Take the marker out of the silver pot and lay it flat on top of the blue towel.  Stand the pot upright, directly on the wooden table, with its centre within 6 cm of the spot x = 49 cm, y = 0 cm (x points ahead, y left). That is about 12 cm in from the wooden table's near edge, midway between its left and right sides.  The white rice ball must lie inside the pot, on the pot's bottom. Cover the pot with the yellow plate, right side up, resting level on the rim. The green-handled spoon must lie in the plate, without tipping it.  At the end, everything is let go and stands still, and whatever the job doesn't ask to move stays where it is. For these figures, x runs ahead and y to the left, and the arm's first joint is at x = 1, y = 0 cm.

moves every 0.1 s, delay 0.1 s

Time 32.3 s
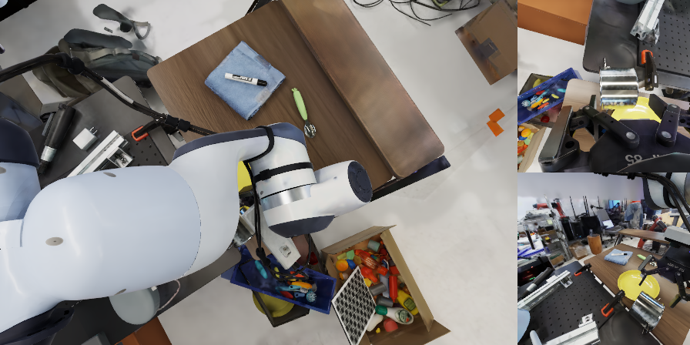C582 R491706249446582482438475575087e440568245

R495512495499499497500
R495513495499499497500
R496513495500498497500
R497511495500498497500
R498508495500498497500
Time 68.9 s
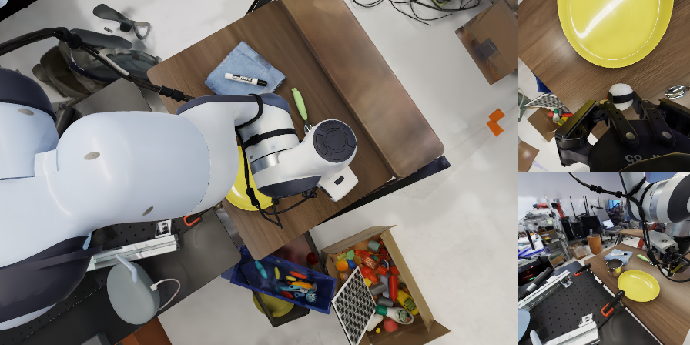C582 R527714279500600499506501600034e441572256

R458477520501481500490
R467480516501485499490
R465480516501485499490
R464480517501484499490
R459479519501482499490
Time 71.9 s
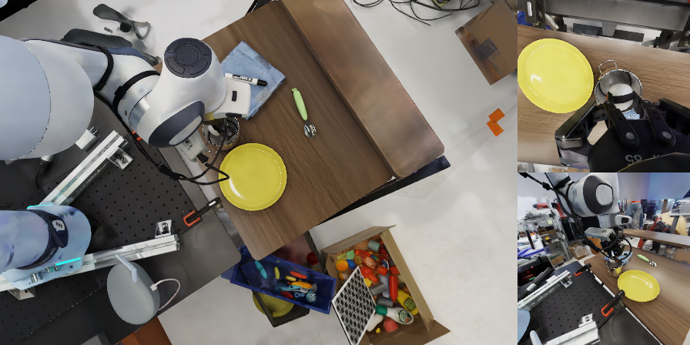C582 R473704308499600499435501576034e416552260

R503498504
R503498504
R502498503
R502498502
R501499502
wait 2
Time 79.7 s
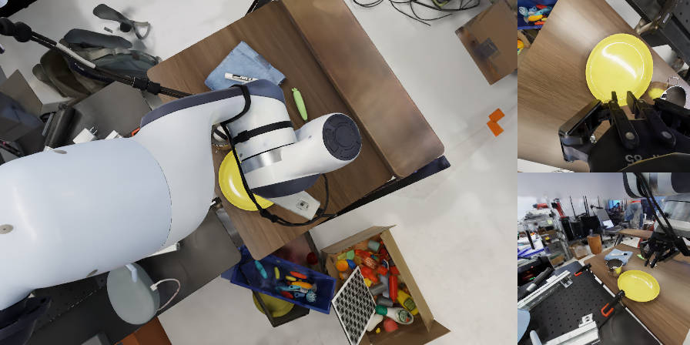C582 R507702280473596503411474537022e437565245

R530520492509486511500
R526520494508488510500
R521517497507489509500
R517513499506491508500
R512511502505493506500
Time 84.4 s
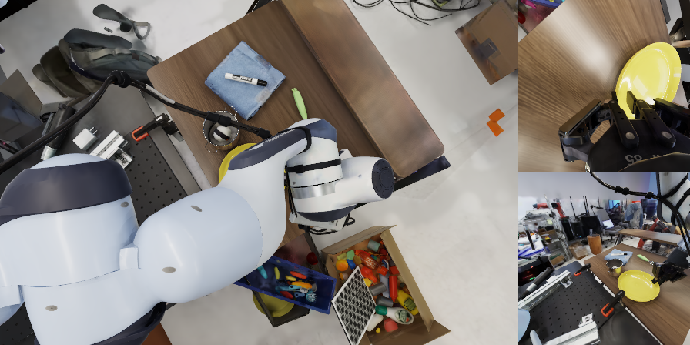C582 R514724274456589508412455515022e454589240

R504508502499500497500
R504508502499500497500
R504508502499500497500
R502508502
R501506501
R501504500499500499478
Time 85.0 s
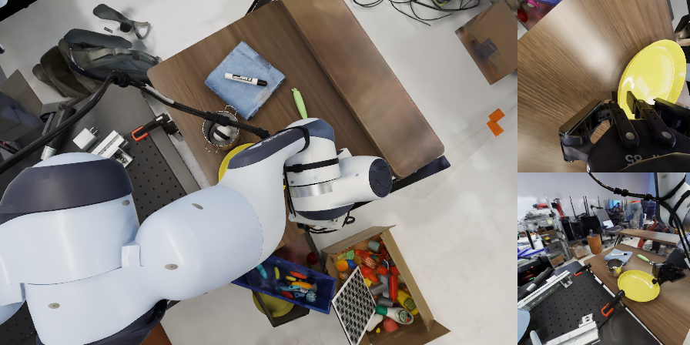C582 R515725275458590508411457515022e454589241

R501501498499500499478
R501500498499500500482
R500499498499500500492
hold
hold
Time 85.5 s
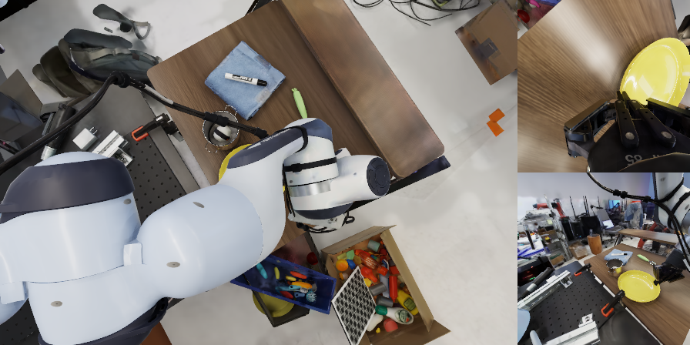C582 R515726275458591507411458515004e454589241

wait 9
R503489500
R507478501
R512464502
R515453503
R511443510
R506438515
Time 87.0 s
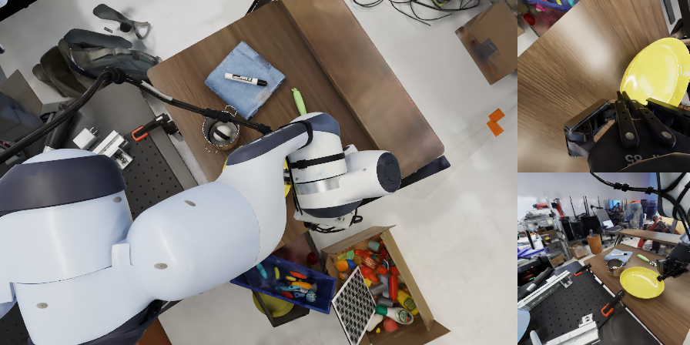C582 R518718275459591506410459516004e452586241

R490443529
R475449540
R464464544503501502497
R456477543502501502497
R456485538502501502497
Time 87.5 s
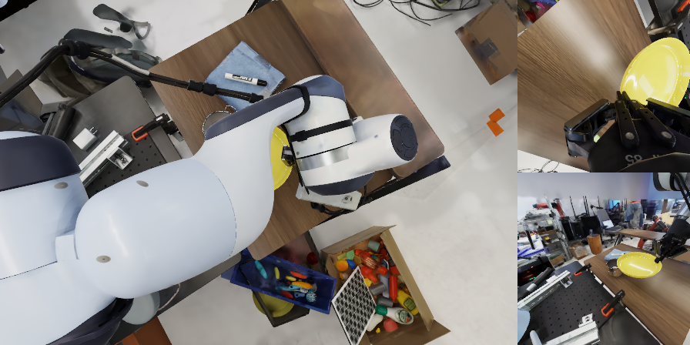C582 R516701286459591505410459515004e447577244

R458493537
R460498536503502500497
R463501534503502500497
R472500525503502500497
R478504521503503499497
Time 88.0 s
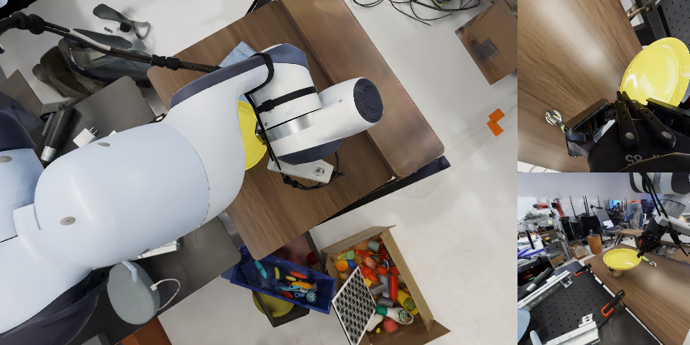C582 R501700298457590504411457514004e443572247

R483507518503503499497
R485509517503503499497
R487509516503502500497
R492509514503502500497
R496508512503503500497
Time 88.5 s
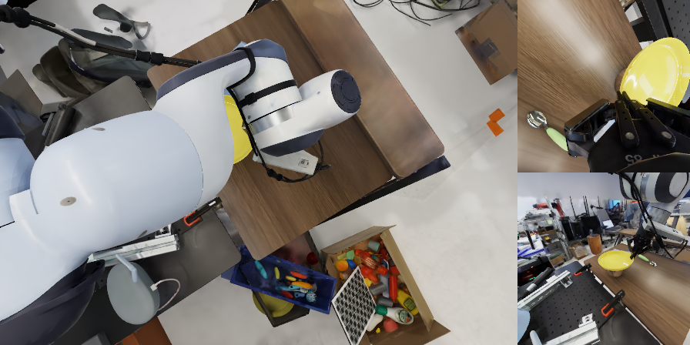C582 R495704302458591504411458514004e442571249

R499509510503503500497
R501511509503503500497
R501510509503502500497
R502511508503502500497
R503511507503502499497
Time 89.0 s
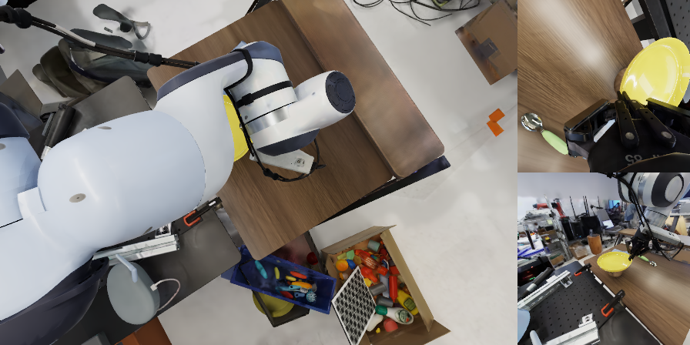C582 R494706303458590504411457515004e442571249

R503509507503502499497
R503507506
R503505506
R503503506
R503503506
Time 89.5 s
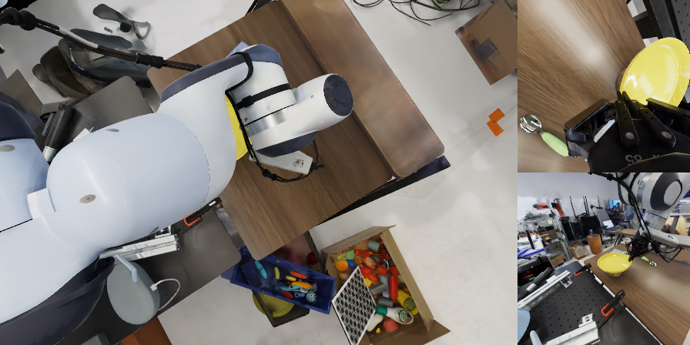C582 R494708304458591505411458515004e443572249

R502502505
R501502505
R500501503
R500500502
hold
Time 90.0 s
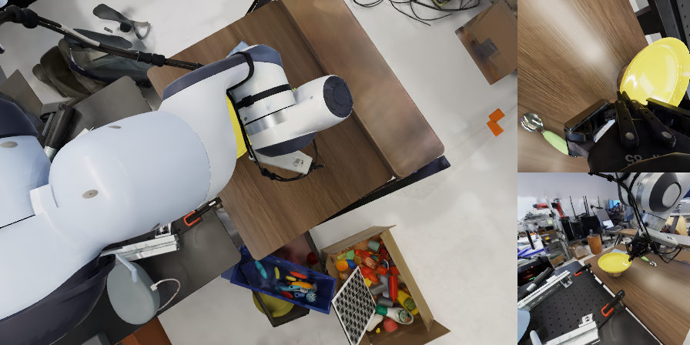C582 R494709305459591507411458516004e443573250

hold
hold
R501499500500500500519
R501499500500500500519
R501499500500500500517
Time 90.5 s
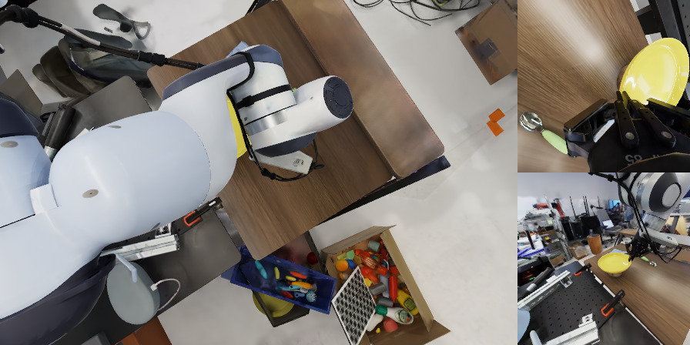C582 R494709305458591508411458515010e443573250

R501499500500500500507
hold
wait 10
R504490499
R508480498
R516474502501497496500
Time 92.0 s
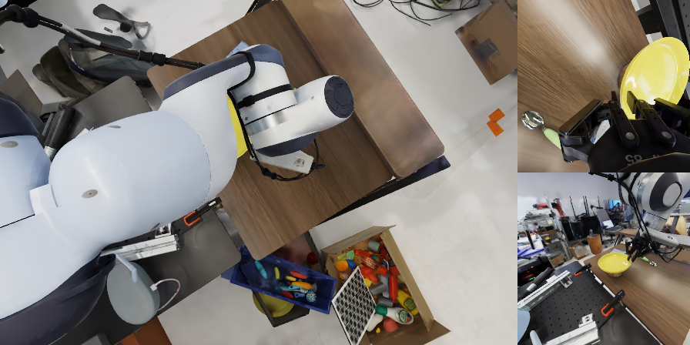C582 R495708305459591508410458515023e443572250

R520470505502493491500
R524476512504490486506
R527485518504487482506
R530496522503486479509
R529505523502485478500
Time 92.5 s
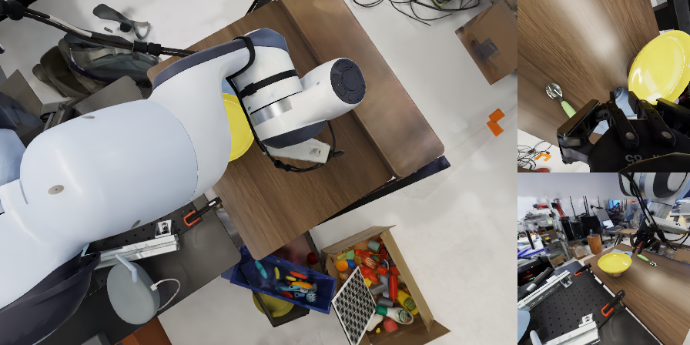C582 R506700310471595510405470506028e441570251

R528510524502484478506
R528514523502484478500
R529518522501484478510
R528521521500485479507
R520518515500489484505
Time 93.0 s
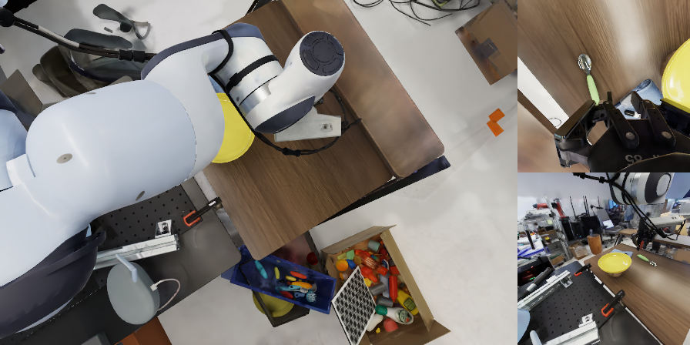C582 R517703320496599510401497487039e441571255

R516518514499490486500
R515517511499491487500
R515516511499492487500
R512515510500494489500
R509514509500496492500
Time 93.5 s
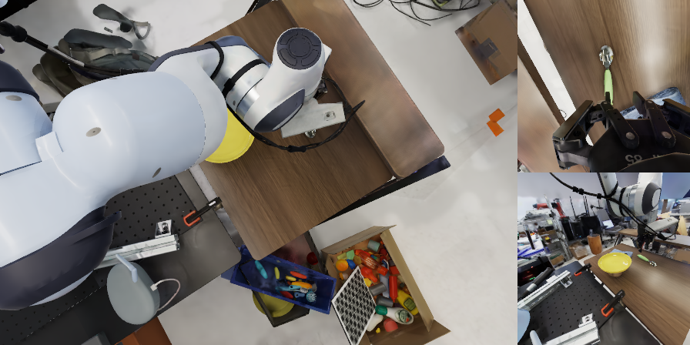C582 R523708324511599510404513475042e443574259

R507513507500498494500
R507512506500499496500
R507512507500499496500
R508512507500499496500
R507513507500499496500
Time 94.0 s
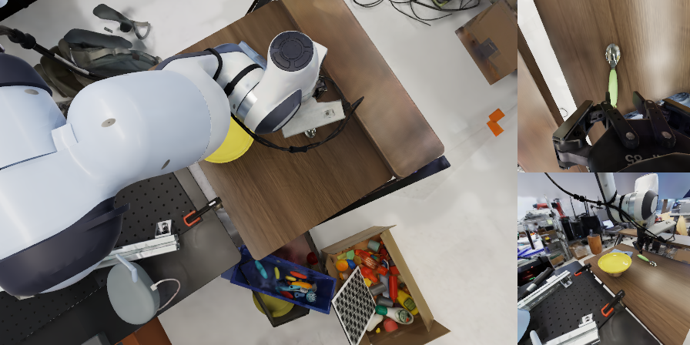C582 R525712326515598510406517471042e444577261

R506510507500500497500
R505508506
R504505505
R503504504
R503504504
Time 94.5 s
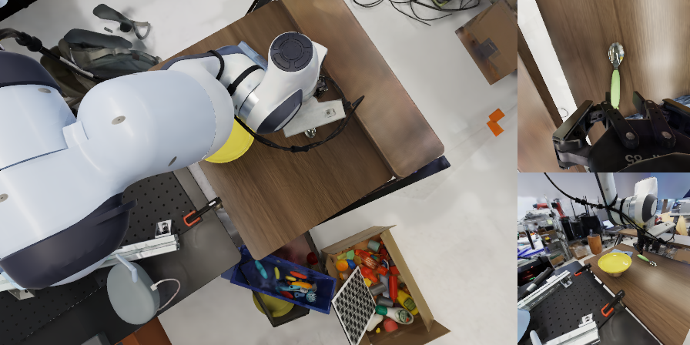C582 R526713326516598510406518470042e445579262

R502504504
R502504503
R501503502
R501502501
hold
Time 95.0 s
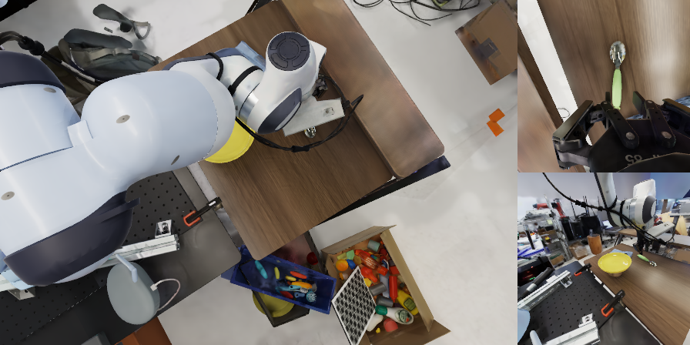C582 R527715327517598510406519471042e446580263

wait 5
R501508500500499500500
R503516501500498500500
R504516501
R505519502
R506518503
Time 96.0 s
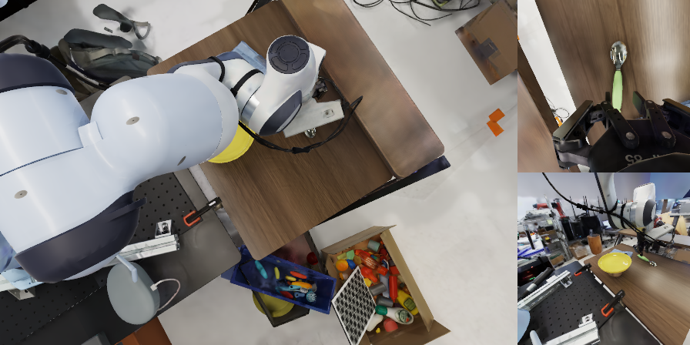C582 R527718327517598510407520470042e447582263

R506517503500498499500
R505514503
R504513503
R504511502
R504510502
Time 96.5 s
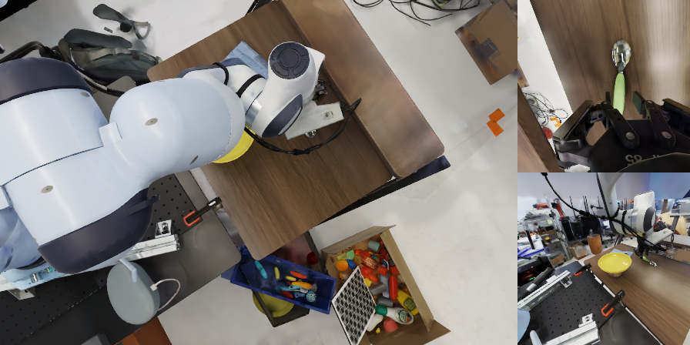C582 R528723328518598510407520469042e449586264

R504510502
R504509502
R503507502
R503504501
R502502501
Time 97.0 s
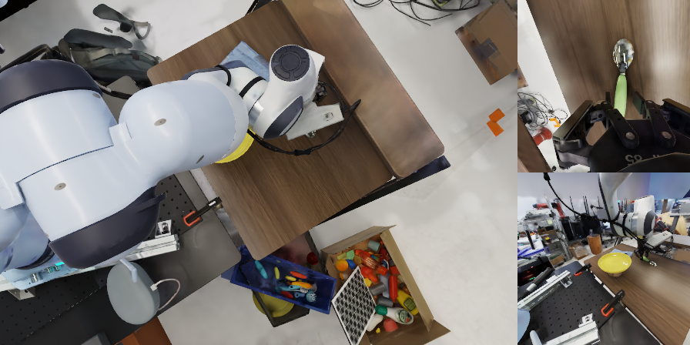C582 R529726328518598510407520469042e450589265

R502501501
hold
hold
R501501500500500500460
R501501500500500500460
R500500500500500500462
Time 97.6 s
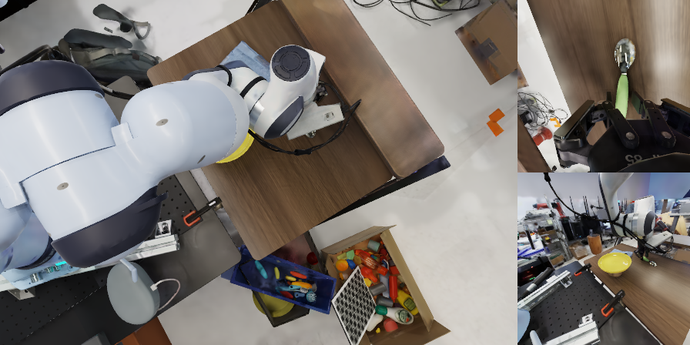C582 R529727328518598510407520469033e450589265

R500500500500500500472
R500500500500500500482
R500500500500500500484
R500500500500500500484
R500500500500500500484
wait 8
R498488499
R496476498
R489463495500505501490
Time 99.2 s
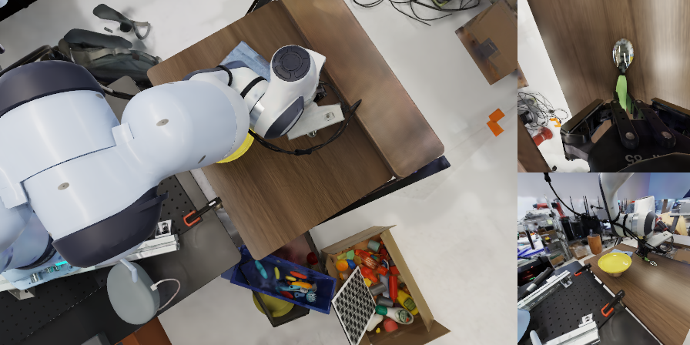C582 R530726328518598510407521469016e450588265

R481451492500509502490
R464448486499517503490
R449449480498522505490
R438453475498526506490
R433457472497528506490
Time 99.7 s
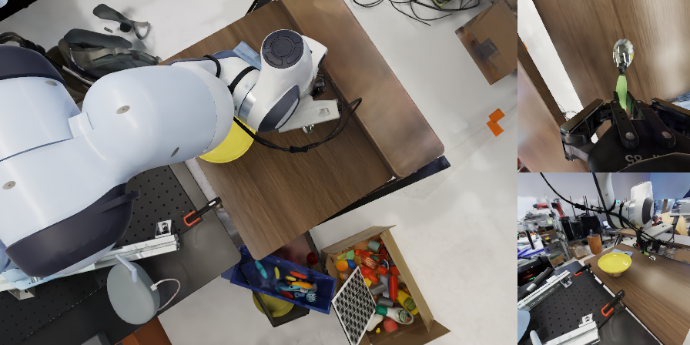C582 R526713329521597510404522484016e444578264

R433461470497528505490
R435464470497527504490
R445470473497522504490
R446472473497522503490
R446473472497523503490
